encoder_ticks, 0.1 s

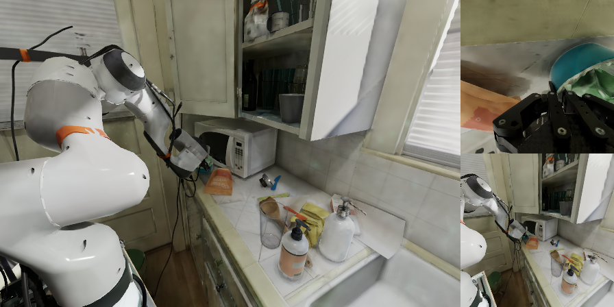R joints -111 -51 138 -113 -33 197 101, 601 408 40, 62 19 -76, 14 93 35, 10. Camera 16 -365 511, 66 66 -37, 71 -71 0
790,1469,3621,760,1673,4290,3193,10

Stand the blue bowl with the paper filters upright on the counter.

792,1471,3619,758,1667,4288,3195,0
